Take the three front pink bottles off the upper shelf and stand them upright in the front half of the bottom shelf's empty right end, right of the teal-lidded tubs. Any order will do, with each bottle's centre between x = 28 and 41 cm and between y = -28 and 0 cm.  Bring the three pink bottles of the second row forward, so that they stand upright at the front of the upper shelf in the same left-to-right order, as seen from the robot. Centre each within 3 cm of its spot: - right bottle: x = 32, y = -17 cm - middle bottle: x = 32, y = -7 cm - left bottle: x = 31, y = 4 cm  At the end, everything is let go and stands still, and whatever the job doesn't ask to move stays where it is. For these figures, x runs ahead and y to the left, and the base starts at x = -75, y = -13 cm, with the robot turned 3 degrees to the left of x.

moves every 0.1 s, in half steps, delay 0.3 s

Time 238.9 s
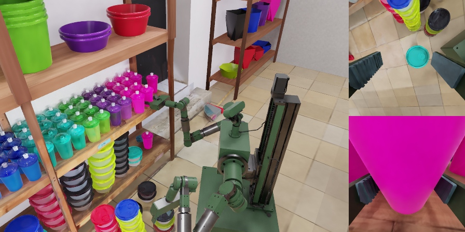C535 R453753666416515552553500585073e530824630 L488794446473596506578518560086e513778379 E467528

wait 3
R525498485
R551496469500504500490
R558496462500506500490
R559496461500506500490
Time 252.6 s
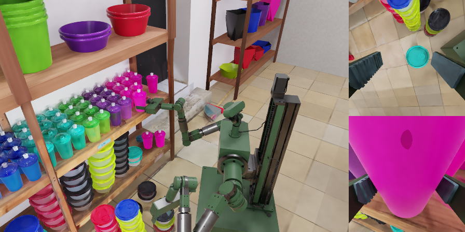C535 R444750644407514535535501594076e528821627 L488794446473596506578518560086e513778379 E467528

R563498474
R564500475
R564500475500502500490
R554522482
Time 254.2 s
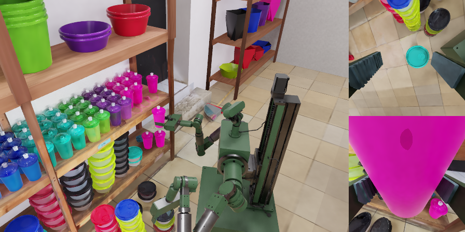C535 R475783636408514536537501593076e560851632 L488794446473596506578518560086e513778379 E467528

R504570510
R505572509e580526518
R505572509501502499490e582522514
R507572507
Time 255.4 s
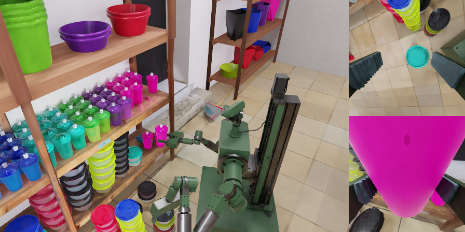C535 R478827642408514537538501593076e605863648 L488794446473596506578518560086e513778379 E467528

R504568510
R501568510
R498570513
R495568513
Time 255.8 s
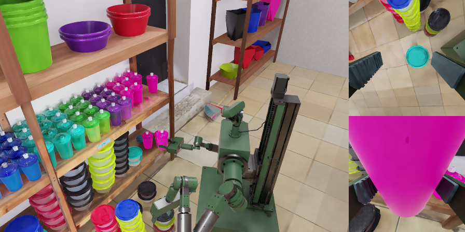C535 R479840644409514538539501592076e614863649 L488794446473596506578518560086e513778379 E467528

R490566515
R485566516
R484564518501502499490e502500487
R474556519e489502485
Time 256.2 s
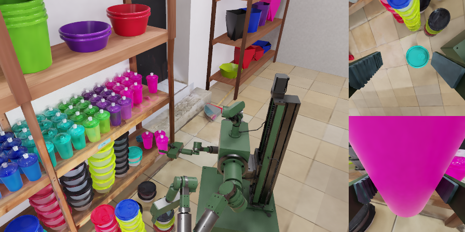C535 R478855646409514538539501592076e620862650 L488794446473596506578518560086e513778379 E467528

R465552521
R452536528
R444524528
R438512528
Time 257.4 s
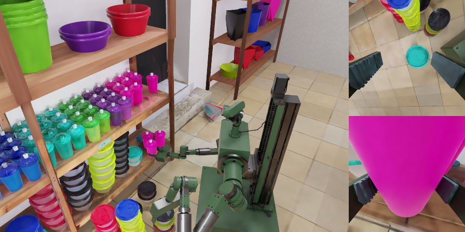C535 R454876660409515539539500592076e601862652 L488794446473596506578518560086e513778379 E467528

R487502507
R491500503
R493502501
R494506503
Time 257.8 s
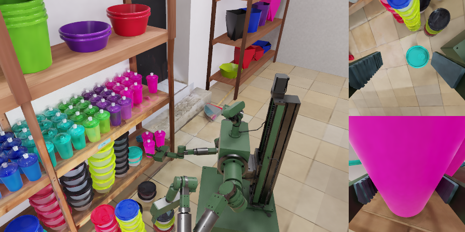C535 R450877661409515539539500592076e598862653 L488794446473596506578518560086e513778379 E467528

R494506503
R494506503
R496504501
hold
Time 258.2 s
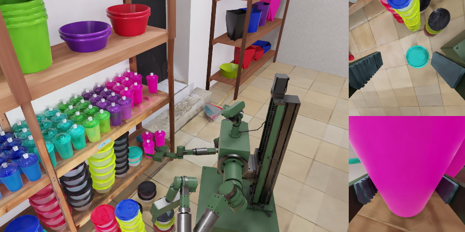C535 R449877662409515539539500592076e597862652 L488794446473596506578518560086e513778379 E467528

hold
hold
hold
R499500501500500500514
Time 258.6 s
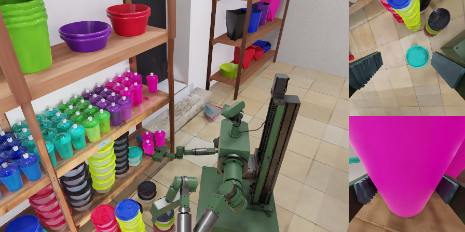C535 R449878662409514539539500592076e596862652 L488794446473596506578518560086e513778379 E467528

R500500500500500500512
R500500500500500500508
hold
hold
hold
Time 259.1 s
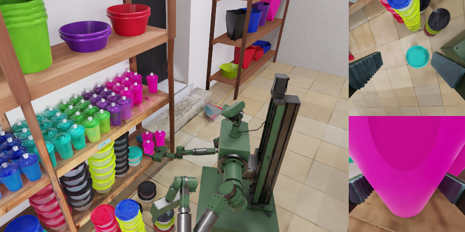C535 R448878662409515539539500592088e596862652 L488794446473596506578518560086e513778379 E467528

R527496488
R553494478
R557482476500504500500
R550464480500506500500
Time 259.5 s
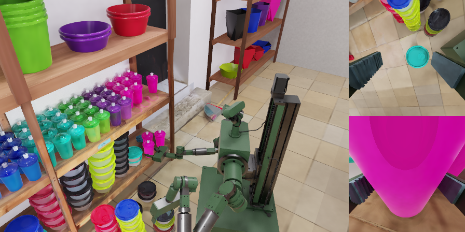C535 R449878662409514539539500592087e597862652 L488794446473596506578518560086e513778379 E467528

R549432479499510501500
R553410478499514501500
R552402476501516501500
R550402478501516501500
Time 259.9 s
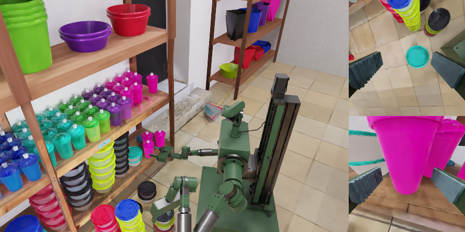C535 R460871657410514542542500591087e605863649 L488794446473596506578518560086e513778379 E467528

R543396479499516501500
R537394484499516501500
R527390488499514501492
R520386489501514501492e454492425
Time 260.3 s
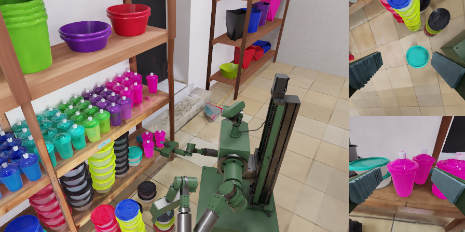C535 R472848652416513553554500584087e607864638 L488794446473596506578518560086e513778379 E467528

R512384492500516503491e438486419
R509386495499516501493
R504382496500516503491
R504380496500516503493
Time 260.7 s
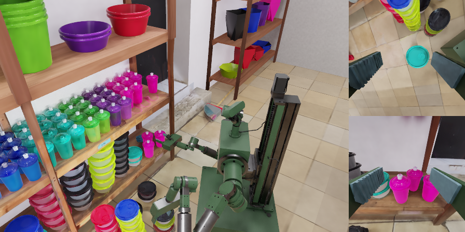C535 R476827650422512561561499579079e600862626 L488794446473596506578518560086e513778379 E467528

R504380496500516503491
R504380496500514503492e388452468
R503382497500514503491e380444483
R503378497500516503493
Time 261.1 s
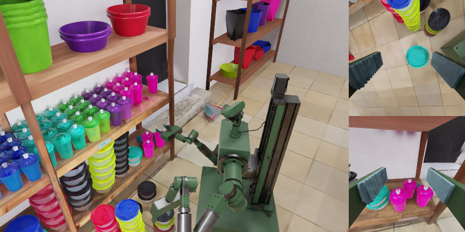C535 R477803649430511570571499571068e582856612 L488794446473596506578518560086e513778379 E467528

R503378497500516503491
R503380500500516503492e381418502
R497390520501516501493e380418536
R493394539503516503495
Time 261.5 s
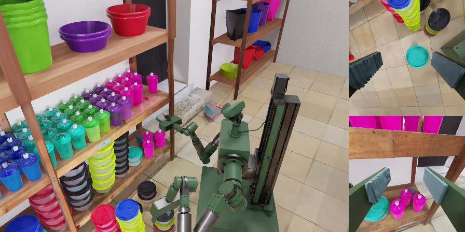C535 R478778649438510578578499562057e559844606 L488794446473596506578518560086e513778379 E467528

R487408562500516503500
R482416577500516503500e420428561
R479424588501516501500e425432575
R478428594501516501500
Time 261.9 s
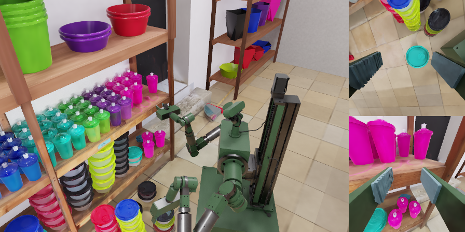C535 R477754656449509585586500552049e536826611 L488794446473596506578518560086e513778379 E467528

R476432594501516501500
R476430594501516501500
R478430594501516501500
R478432594501516501500
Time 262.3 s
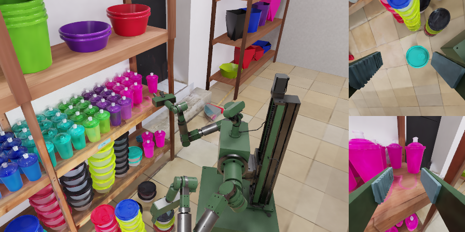C535 R472741673458508590591500542049e525814620 L488794446473596506578518560086e513778379 E467528

R479436588501514501500
R478448573506508503500
R487464545497508500500
R495484515496506498500
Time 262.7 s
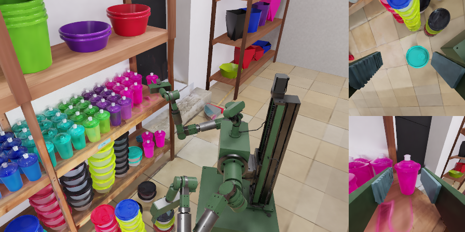C535 R467726695469506595595500531049e518800623 L488794446473596507578518560086e514777379 E467528

R499492501 L501506501
L500512500
L500512500
L500510500
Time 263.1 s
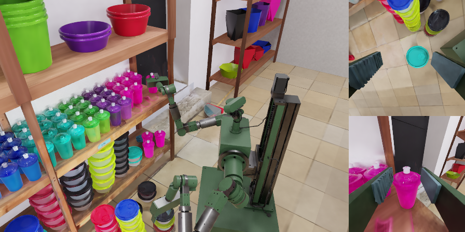C535 R465721701473506596596500527049e518793622 L488792446473596506578518560086e515775378 E467528

L500508500
L500504500
hold
hold
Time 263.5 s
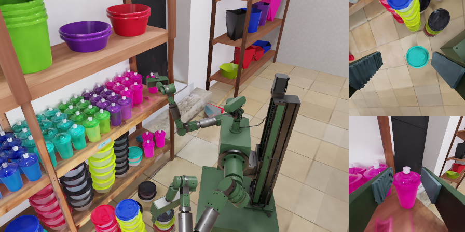C535 R465721701473506596596500527049e518792622 L488794446473596506578518560086e516776378 E467528

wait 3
R492508527
R484516553499498499500
R482516563
R484508553e496500548
R487506545e497500544
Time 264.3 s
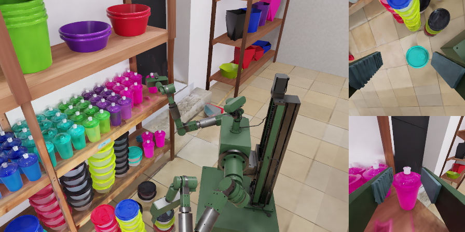C535 R464722704473506596596501527049e518793624 L488794446473596506578518560086e516776378 E467528

R492504538
R493502528
R495500518
R495500515
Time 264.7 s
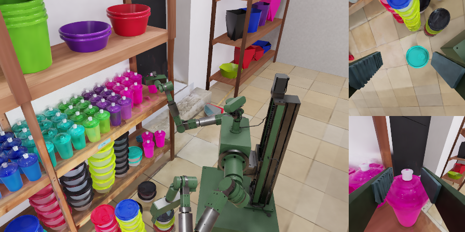C535 R461725716472507596596500528049e517793633 L488794446473596506578518560086e516776378 E467528

R497500514
R498500513
R498500507500500500460
R499500501500500500460e500500511
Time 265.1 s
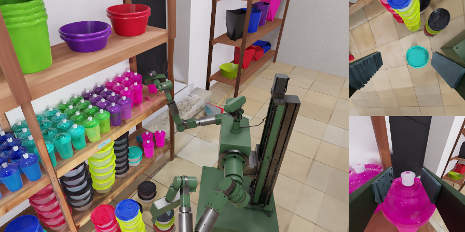C535 R460725719472507596596500528049e517793635 L488794446473596506578518560086e516776378 E467528

R500498500500500500467e500500511
R500498500500500500481
R500498500500500500482
R500498500500500500482
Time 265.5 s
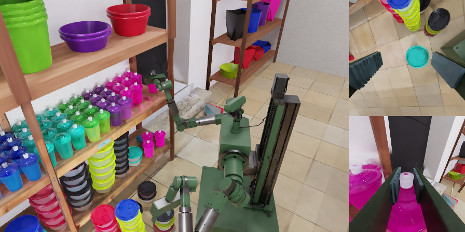C535 R459725721472507596596500528020e517793636 L488794446473596506578518560086e516776378 E467528

hold
R499490499
R500480497
R501484499
R500494500
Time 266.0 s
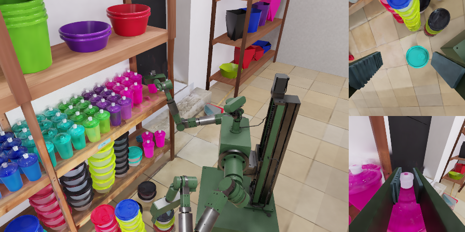C535 R459725721472508596596500528019e517793637 L488794446473596506578518560086e516776378 E467528

hold
L500504500
hold
hold
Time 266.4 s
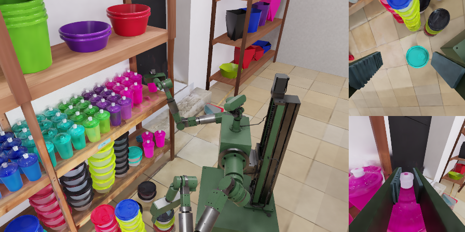C535 R459723720472508596596500528019e517791637 L488794446473596506578518560086e517776378 E467528

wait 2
R508498471
R516496444
R516498430
R516500433
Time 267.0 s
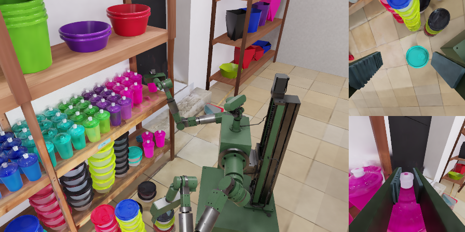C535 R460723720473508596596500527019e517791636 L488794446473596506578518560086e517776378 E467528

R515500440
R511498459
R507500466
R507502469
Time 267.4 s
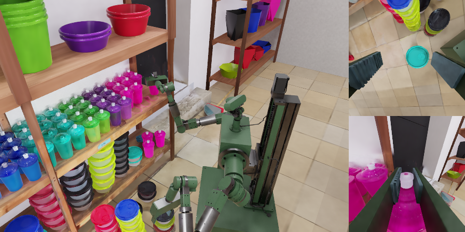C535 R464723705473508596596500527019e518792629 L488794446473596506578518560086e517776378 E467528

R507504472e503506500
R505502476e501506504
R505500482
R505500487
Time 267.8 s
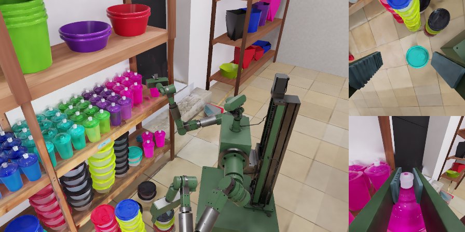C535 R465723698472507596596500528019e519793625 L488794446473596506578518560086e517776378 E467528

R502502490
R502504490
R503506492
R502504493
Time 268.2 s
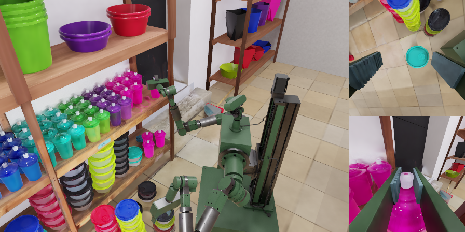C535 R466723696473508596596500527019e519794625 L488794446473596506578518560086e517776378 E467528

R502504493
R500502494e501504510
Re498502513
hold
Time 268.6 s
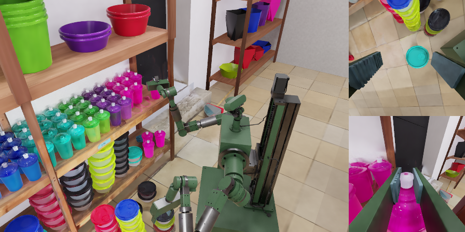C535 R467724694473508596596500527019e520795624 L488794446473596506578518560086e517776378 E467528

hold
hold
R500500500500502500529
R501498499500502500529
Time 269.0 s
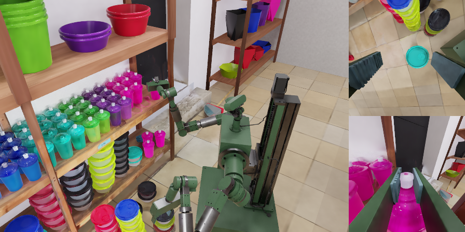C535 R467725693472508596596500528019e520796625 L488794446473596506578518560086e517776378 E467528

R500498500500500500520
R500500500
hold
hold
hold
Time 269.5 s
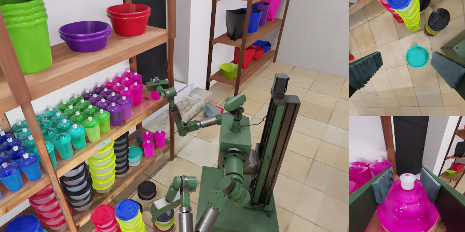C535 R467725693473507596596500527047e519795624 L488794446473596506578518560086e517776378 E467528

R502472487499484499500
R505446473499468499500
R493456463497464500500
R476480454496462498500
R462498448496462498500e500500497
R456510445497462500500e503508506
R473508468499478499500
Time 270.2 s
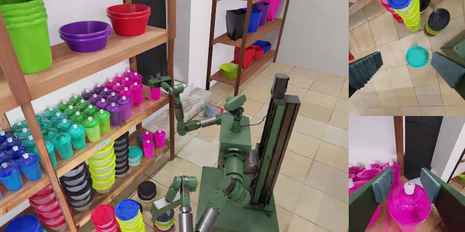C535 R465717686450509586586498550047e519792622 L488794446473596506578518560086e517776378 E467528

R475508471499482499500
R471510467499476499500
R471508467497476500500e501506513
R484504480497486500500e498502521
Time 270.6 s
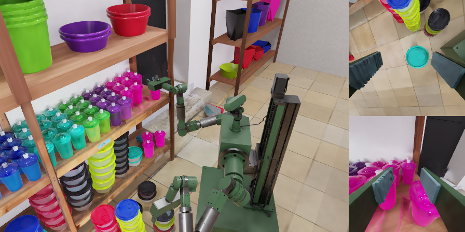C535 R459718678435511575576499565047e519792621 L488794446473596506578518560086e517776378 E467528

R488504487500490500500
R485504484500490500500
R486504483499490499500
R489502486499490499500
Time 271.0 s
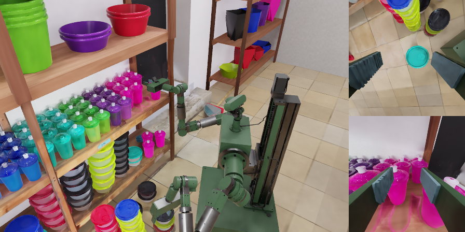C535 R453720672425513564565500576047e519793622 L488794446473596506578518560086e517776378 E467528

R490502490500492500500e498502518
R493502493500494500500e498504521
R495502494
R493502493500496500500
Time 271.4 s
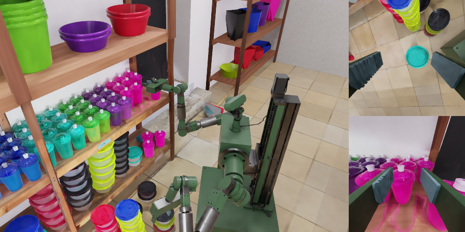C535 R451721669421513560560500580047e519794622 L488794446473596506578518560086e517776378 E467528

R493502493500494500500
R495502494
R499500496
hold
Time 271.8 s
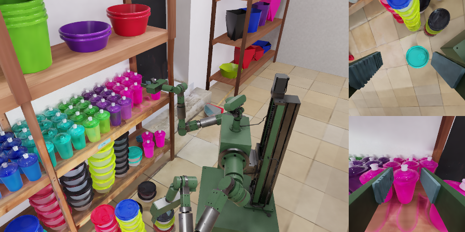C535 R449721668419513556557500582047e519794625 L488794446473596506578518560086e517776378 E467528

Re498498510
Re498498510
hold
hold
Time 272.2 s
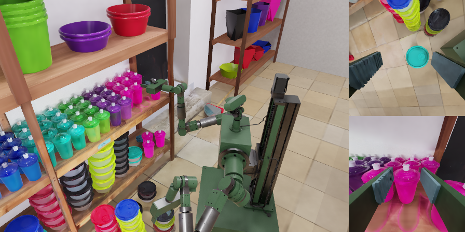C535 R449722667418513556556500583047e519794625 L488794446473596506578518560086e517776378 E467528

hold
R475504518499498499500
R451510532
R446510539
R452506534500498500500
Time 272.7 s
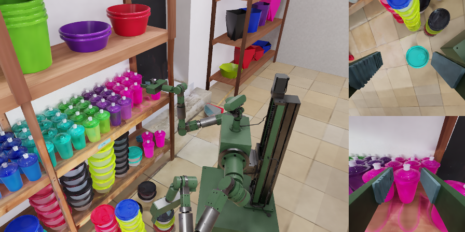C535 R448722667418514555556500583047e519794626 L488794446473596506578518560086e517776378 E467528

R461506528
R470504523
R475502518
R480500514
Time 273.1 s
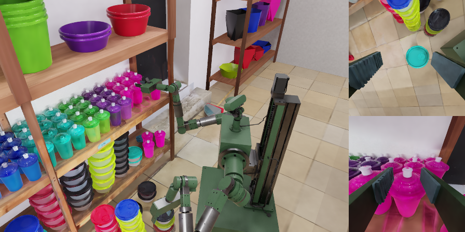C535 R438724674417514554555500584047e518794630 L488794446473596506578518560086e517776378 E467528

R484500512
R488500508
R496500504500500500460
R499500501500500500460
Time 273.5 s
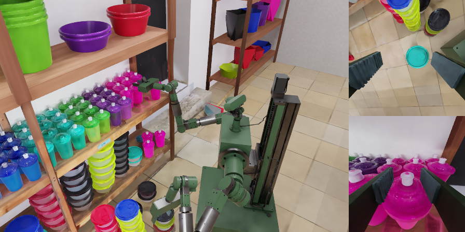C535 R433725678417514554555500584047e518793633 L488794446473596506578518560086e517776378 E467528

R499500501500500500468
R500498500500500500481
R500498500500500500481e500498492
R500500500500500500481
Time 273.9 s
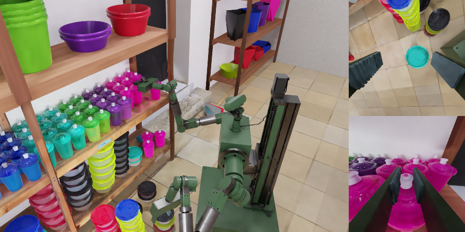C535 R432725678417514554555500584020e518793633 L488794446473596506578518560086e517776378 E467528

hold
R506488503
R512478507
R508484506
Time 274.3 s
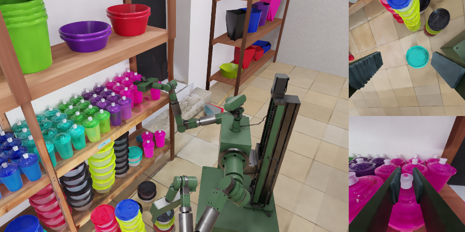C535 R432725679417514555555500583020e518793633 L488794446473596506578518560086e517776378 E467528

R503496503
hold
hold
hold
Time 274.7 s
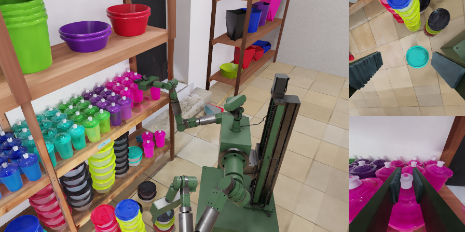C535 R433722679417514554555500584020e517791633 L488794446473596506578518560086e517776378 E467528

R526498487
R546496473
R535498478
R527500482
R530502483
R527502482
